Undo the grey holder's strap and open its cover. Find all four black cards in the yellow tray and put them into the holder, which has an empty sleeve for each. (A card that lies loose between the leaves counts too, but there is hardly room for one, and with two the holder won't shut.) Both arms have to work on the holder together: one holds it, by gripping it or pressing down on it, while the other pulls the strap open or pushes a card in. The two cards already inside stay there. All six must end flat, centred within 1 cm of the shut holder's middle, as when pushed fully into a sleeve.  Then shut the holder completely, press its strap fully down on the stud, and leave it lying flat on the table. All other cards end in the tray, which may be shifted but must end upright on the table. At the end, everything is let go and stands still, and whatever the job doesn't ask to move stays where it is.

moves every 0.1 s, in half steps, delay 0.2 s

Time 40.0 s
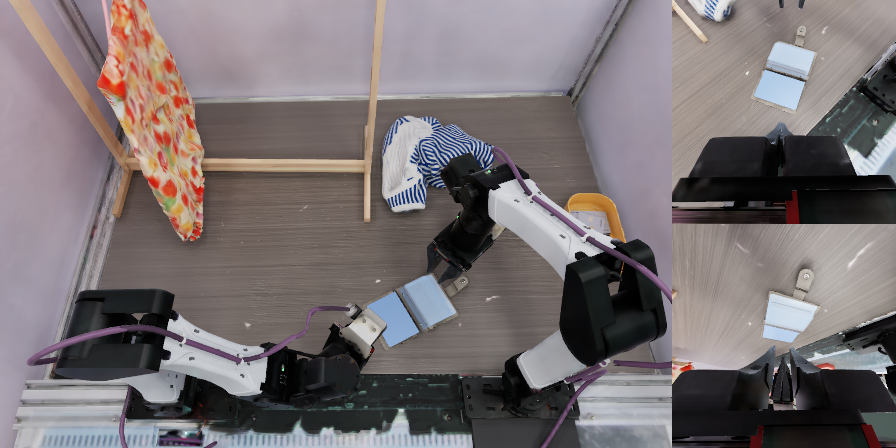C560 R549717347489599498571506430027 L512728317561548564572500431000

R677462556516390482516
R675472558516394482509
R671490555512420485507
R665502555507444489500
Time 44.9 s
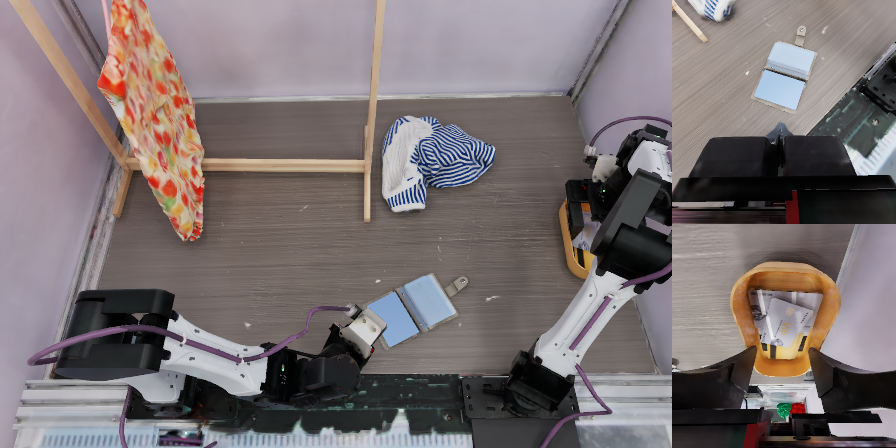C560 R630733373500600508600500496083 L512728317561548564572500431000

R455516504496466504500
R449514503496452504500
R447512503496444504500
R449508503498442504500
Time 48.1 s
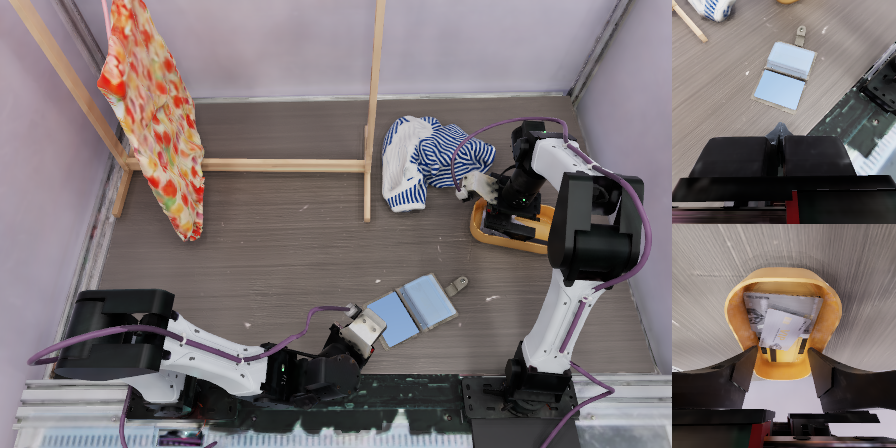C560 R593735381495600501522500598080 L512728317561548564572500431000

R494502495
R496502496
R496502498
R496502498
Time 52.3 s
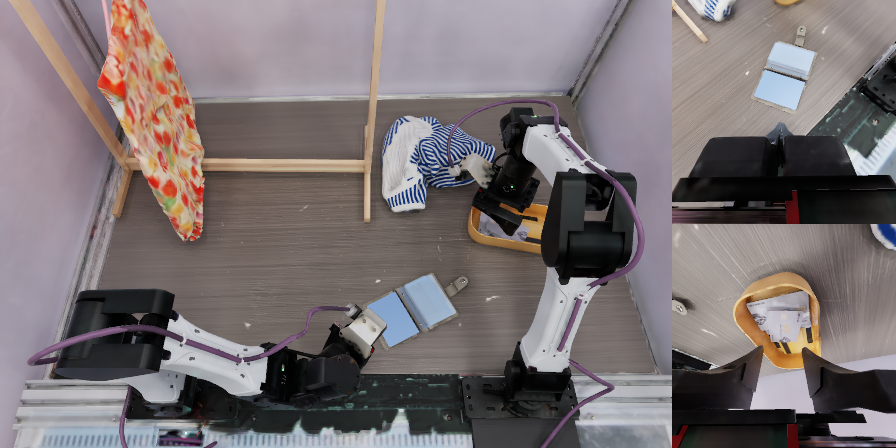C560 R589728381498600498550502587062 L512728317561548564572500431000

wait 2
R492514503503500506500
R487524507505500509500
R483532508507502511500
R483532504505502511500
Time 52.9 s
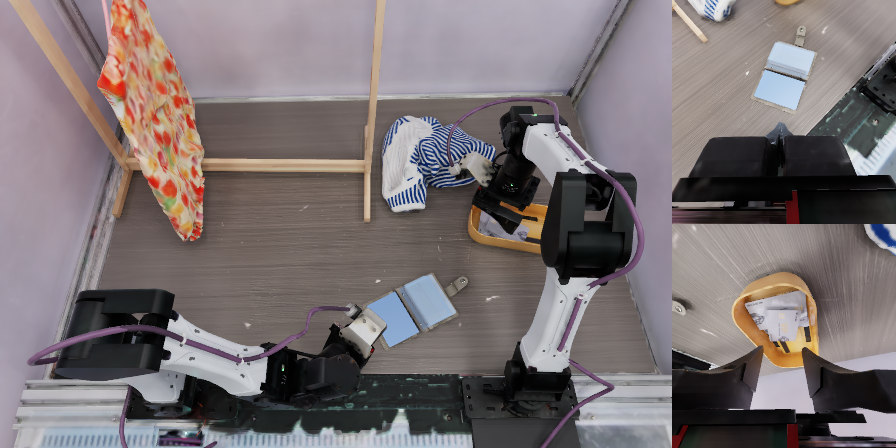C560 R589728381498600499550502587062 L512728317561548564572500431000

R482536500503502512500
R484536500503502510500
R484538500503502512500
R484540498503502510500
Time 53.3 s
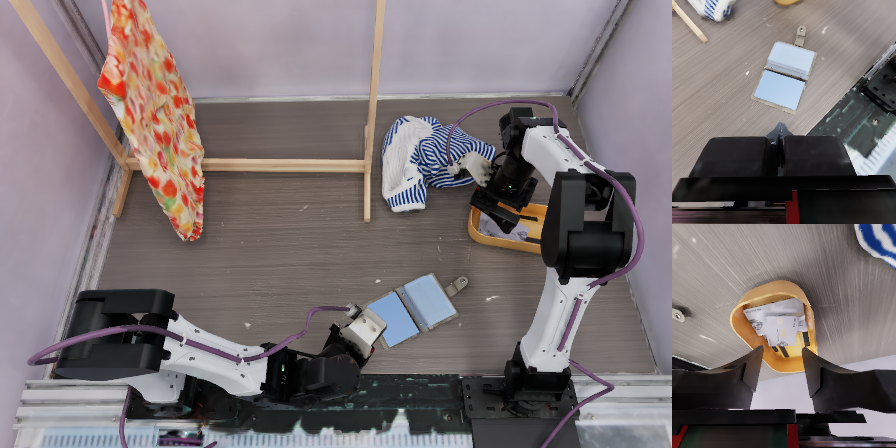C560 R588730383496600502550501586062 L512728317561548564572500431000

R486536499501500510500
R488536497501500508500
R490538495499500508500
R493538493497500506500
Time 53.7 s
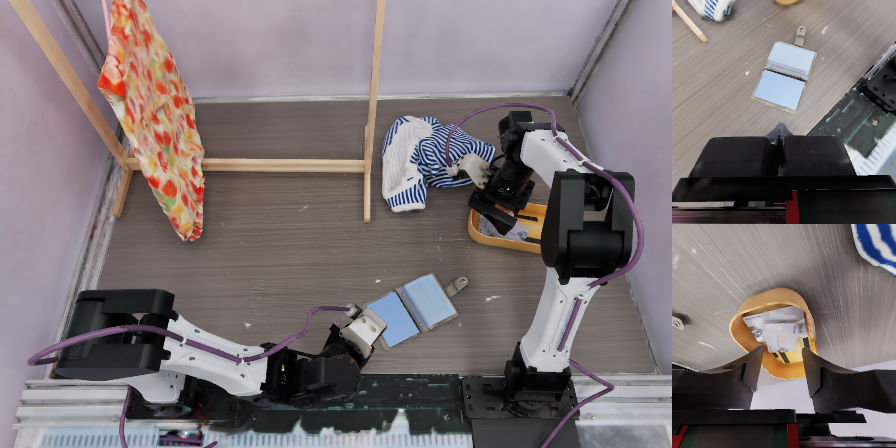C560 R587732383494600504551500586062 L512728317561548564572500431000

R493534493497500506500
R493530493497500506500
R493530491495500506500
R493530489495500506500
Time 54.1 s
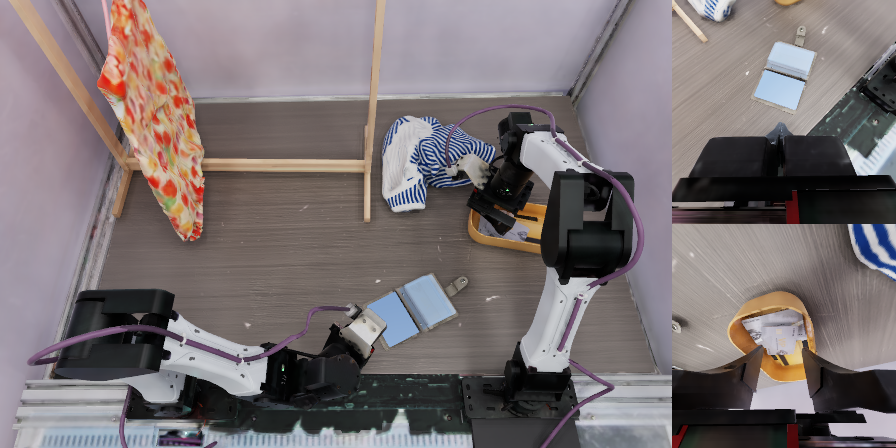C560 R586733384493600505551499586062 L512728317561548564572500431000

R493530487495500506500
R493528489495500506500
R497520494
R498508502
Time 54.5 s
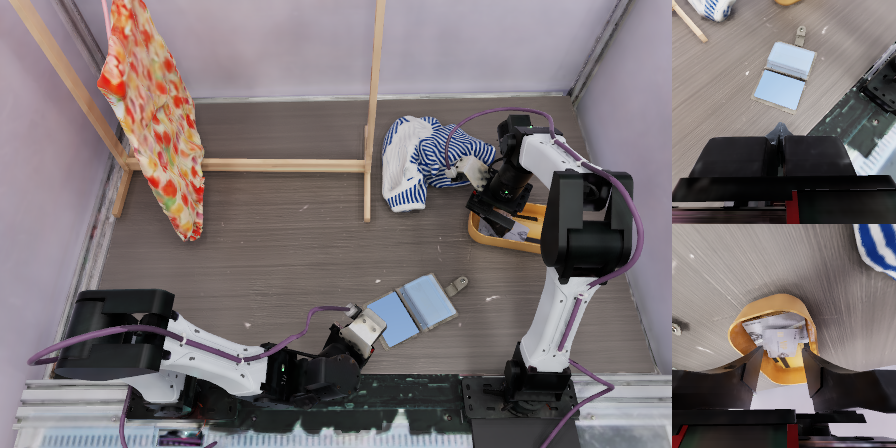C560 R586735383492600504551501586062 L512728317561548564572500431000

hold
hold
hold
R502498500500500500489
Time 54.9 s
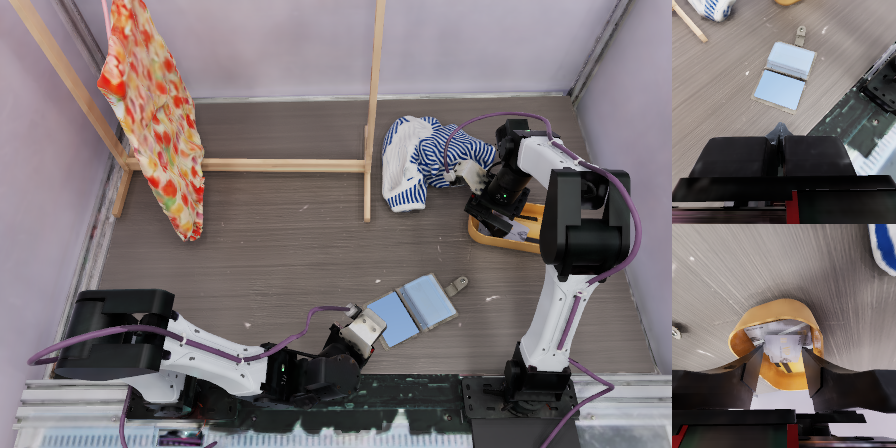C560 R585737382491600503551502586062 L512728317561548564572500431000

R502498500500500500489
R500498500500500500491
hold
hold
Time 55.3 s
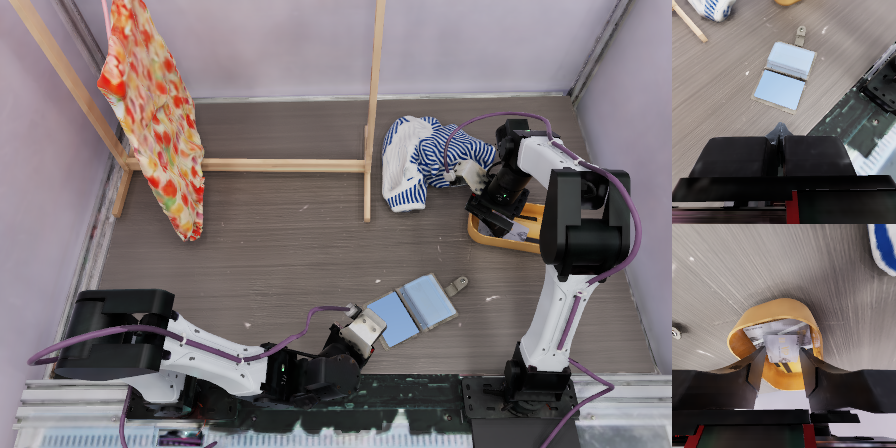C560 R585737382491600503551502586053 L512728317561548564572500431000

hold
R500490500500500498507
R500482500
R500474500
R502466500498500496500
R502466504
R501466506
R501472506
R501476506
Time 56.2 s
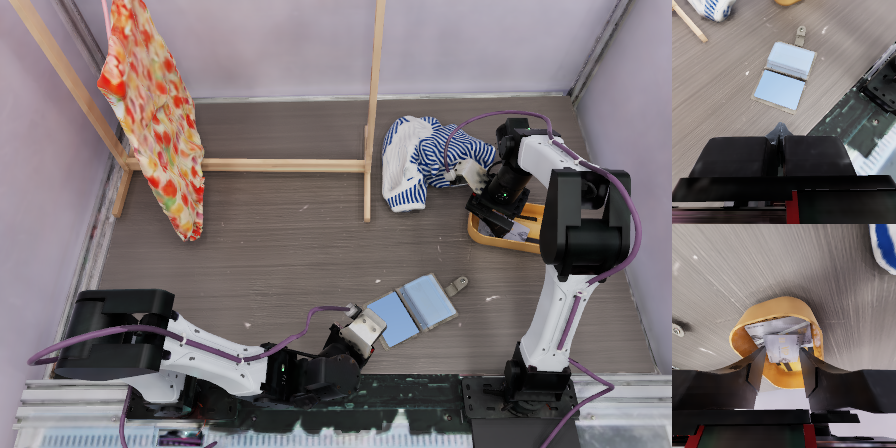C560 R585736382491600502551503586053 L512728317561548564572500431000

R501476508
R503476508
R503478508
R504484504
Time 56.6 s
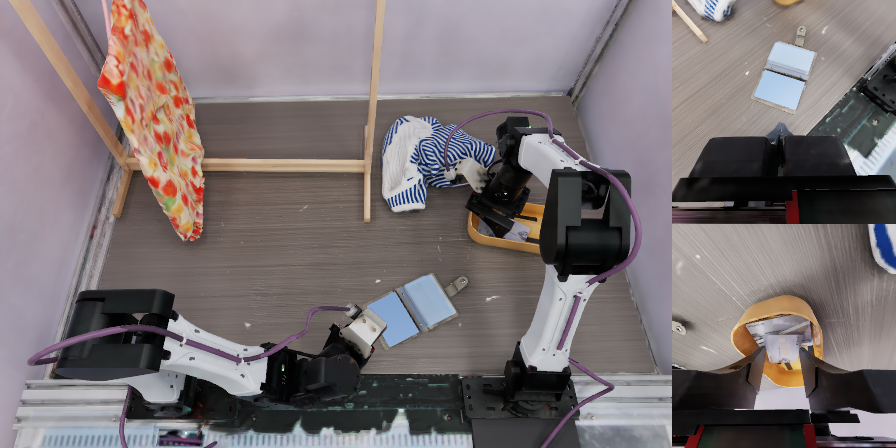C560 R585735382491600501551503586053 L512728317561548564572500431000

R502488502
R502490500
R502492502
R502494504
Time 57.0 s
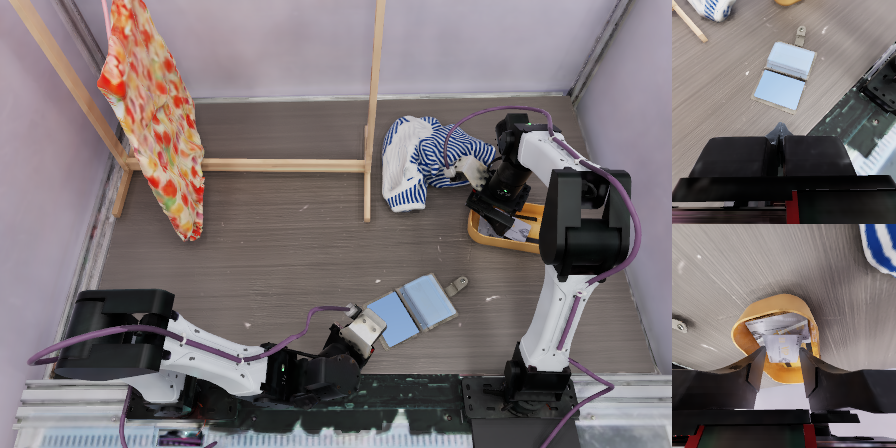C560 R585734382492600501551503586053 L512728317561548564572500431000

R500498502
R500500502
hold
hold
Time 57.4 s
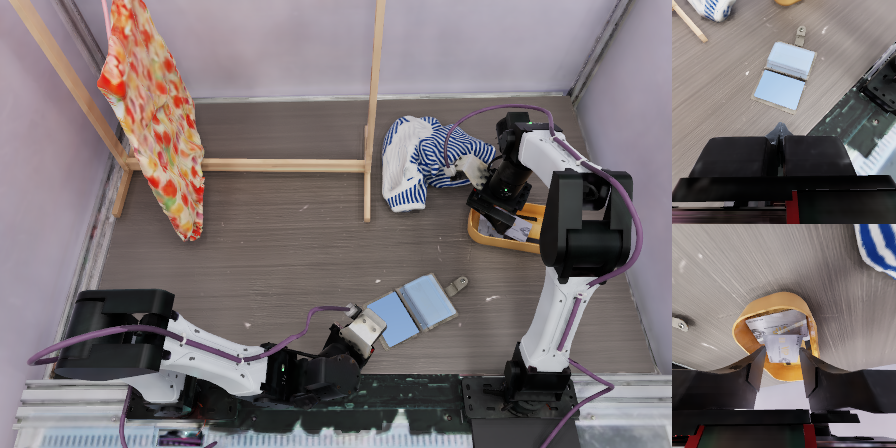C560 R586733383493600502551502586053 L512728317561548564572500431000

R524502496498484498500
R547502489497470494500
R547504489497470494500
R556504484497466492500
R555506477495466491500
R551510473493464493500
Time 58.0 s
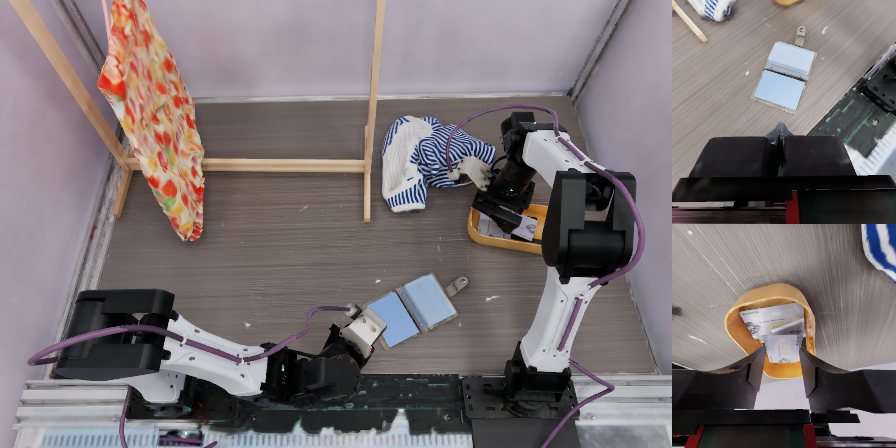C560 R589732383494600503542500591053 L512728317561548564572500431000

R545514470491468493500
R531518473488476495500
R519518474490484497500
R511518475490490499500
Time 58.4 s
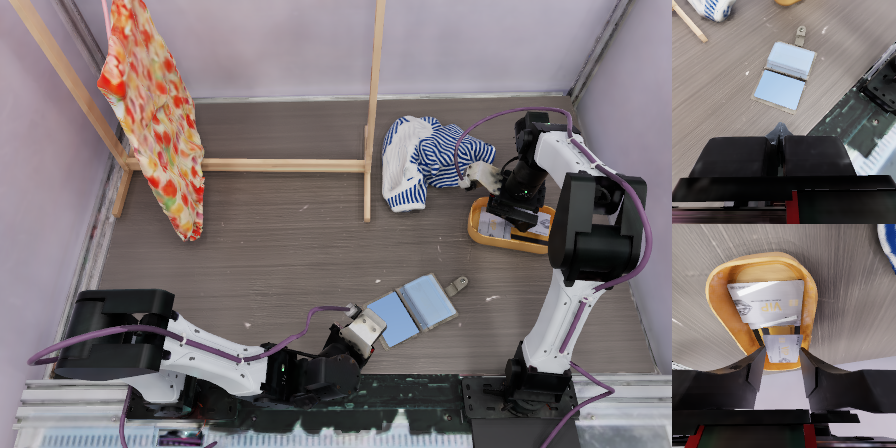C560 R595731383498600503529497596053 L512728317561548564572500431000

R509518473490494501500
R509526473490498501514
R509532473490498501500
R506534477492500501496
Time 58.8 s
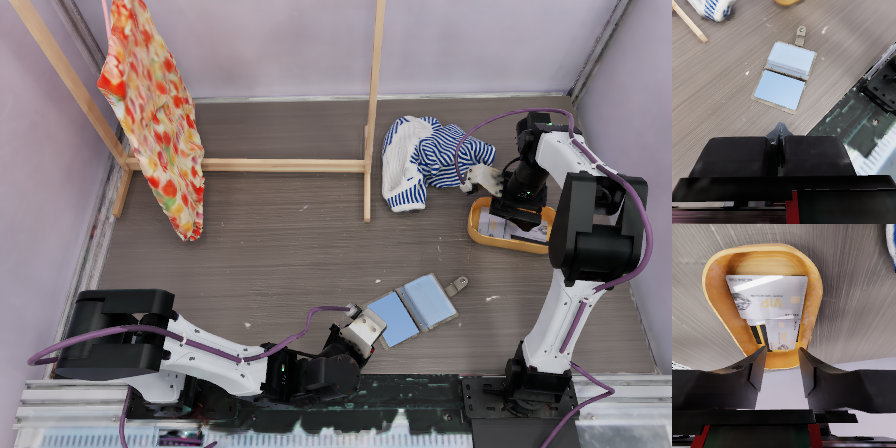C560 R596731383499600503525498597052 L512728317561548564572500431000

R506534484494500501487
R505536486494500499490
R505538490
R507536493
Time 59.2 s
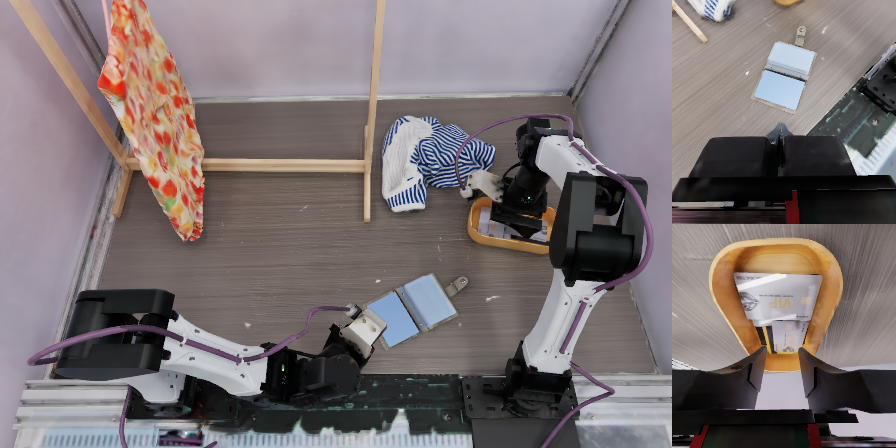C560 R596733381498600500524501597051 L512728317561548564572500431000

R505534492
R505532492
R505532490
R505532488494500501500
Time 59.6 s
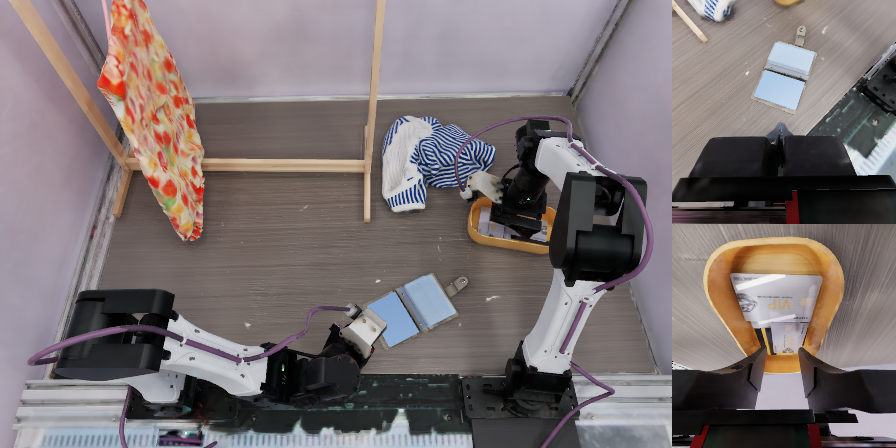C560 R597734381499600501524500597051 L512728317561548564572500431000

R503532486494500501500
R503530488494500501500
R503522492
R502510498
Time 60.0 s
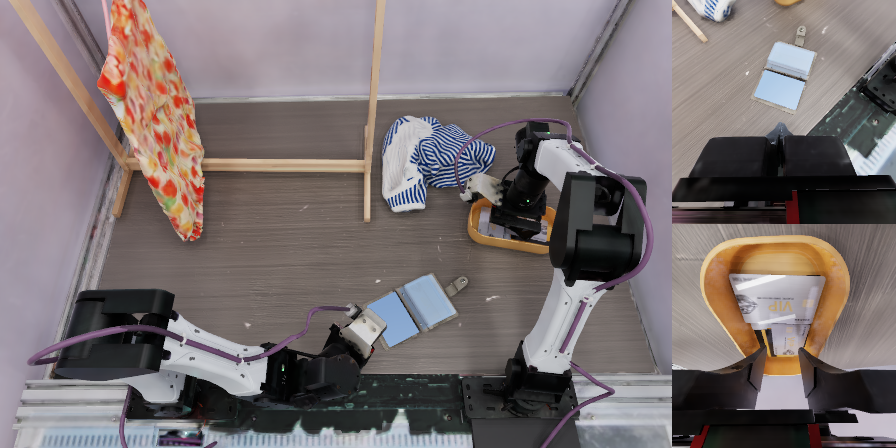C560 R597736380499600500524500597051 L512728317561548564572500431000

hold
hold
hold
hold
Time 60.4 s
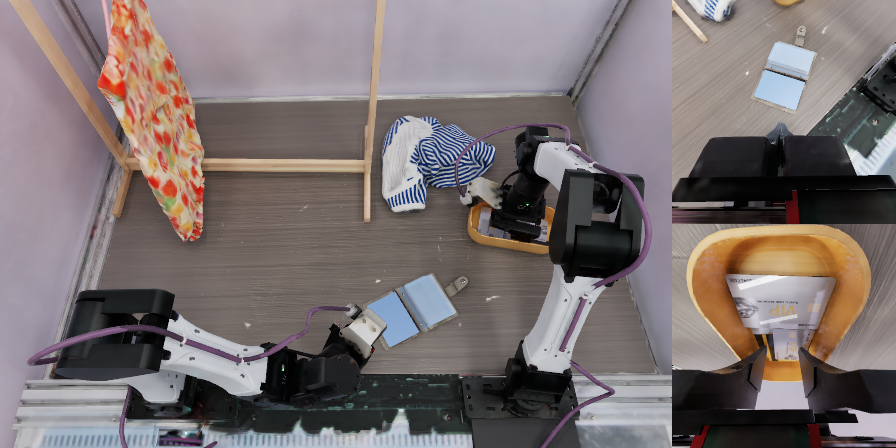C560 R597738379498600498524502597051 L512728317561548564572500431000

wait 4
R498500500
hold
hold
hold
R498500498
R498500496
R497500494500500500492
R497500494500500500492
R497498492500500500491
R497500490
R497498490
R497498490
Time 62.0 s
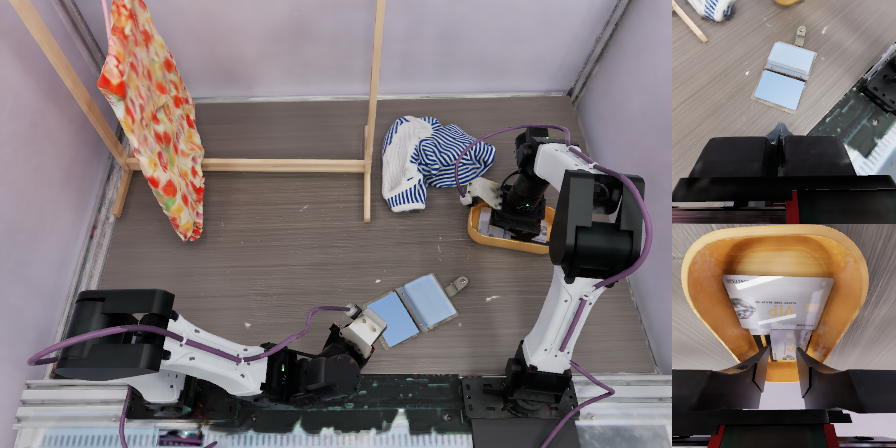C560 R597738380499600500524500597042 L512728317561548564572500431000

R497498492
R497498492
R497498492
R497498494
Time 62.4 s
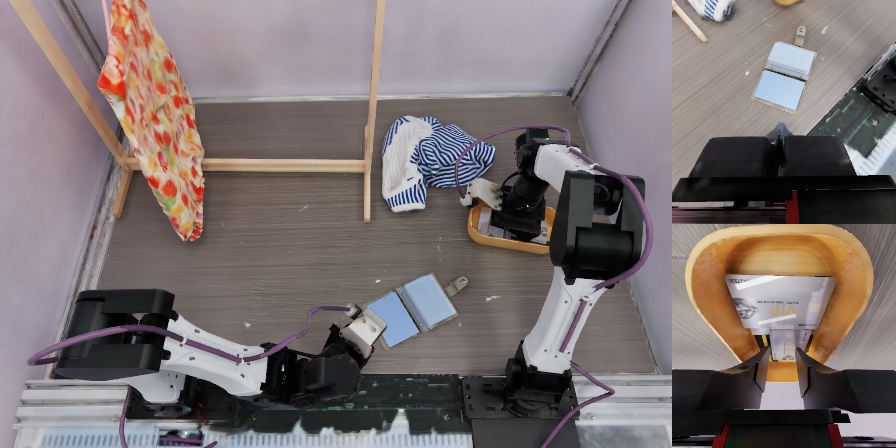C560 R597738379499600500524500597041 L512728317561548564572500431000

R497498494
R496498496
R498498496
hold
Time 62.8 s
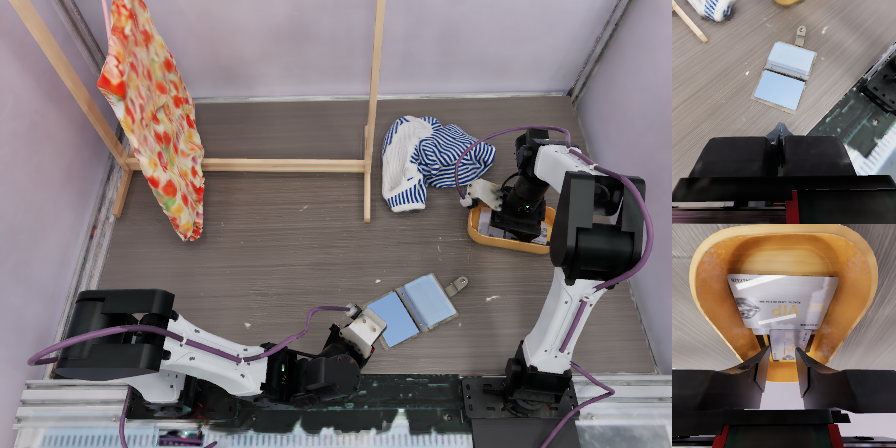C560 R597738379499600500524501597041 L512728317561548564572500431000

hold
hold
hold
hold
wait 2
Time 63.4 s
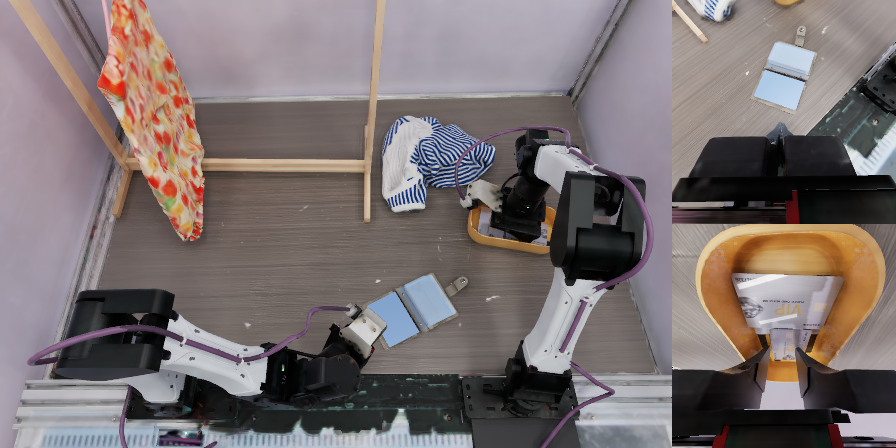C560 R597738378499600499524502597040 L512728317561548564572500431000

R500494504
R500488504
R500488504
R501490506
R503490514504500500514
R504492519504500500514
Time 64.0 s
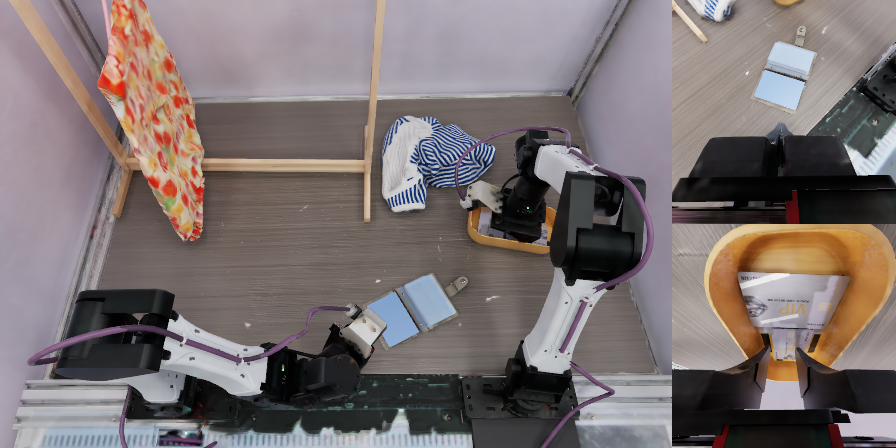C560 R597738377498600497524503597040 L512728317561548564572500431000

R506492523506500501526
R505494527506500501516
R505494527506500501511
R505494527506500501500
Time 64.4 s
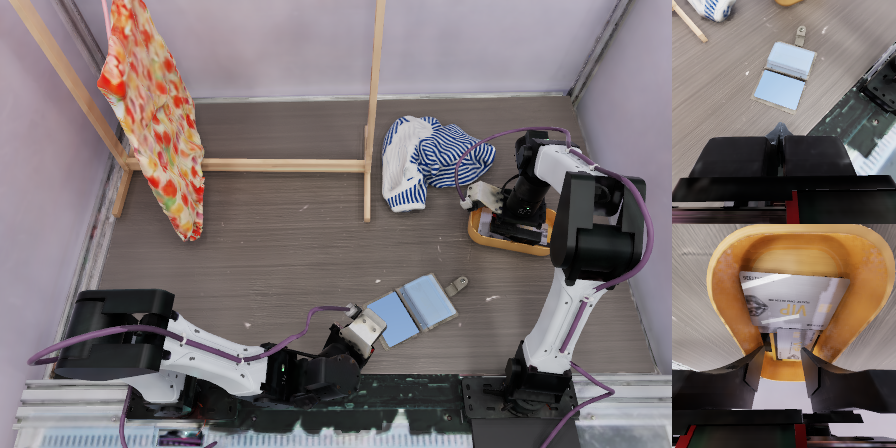C560 R597738377498600496524504597068 L512728317561548564572500431000

R507500527506500499500
R507504527506500499500
R507510527506500499500
R507516527506500499500
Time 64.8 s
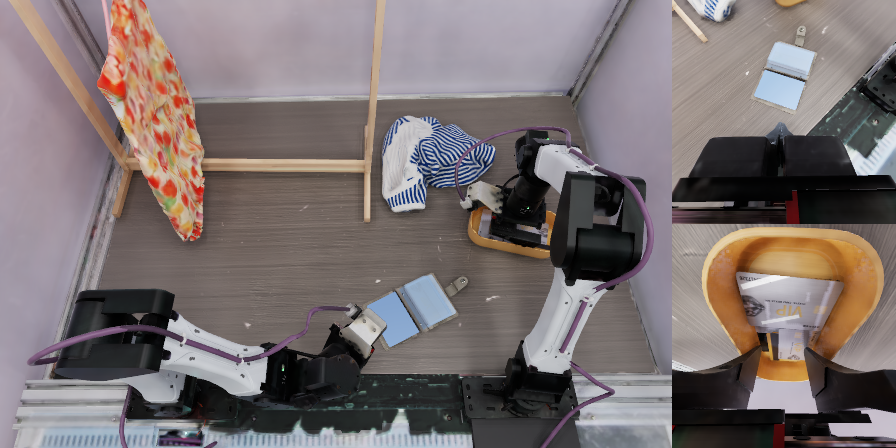C560 R597738377498600496524504597069 L512728317561548564572500431000

R507516527506500499500
R506514525
R506514523
R506514523
R506514523
R506514523
R506512521
R506510519
R504510517
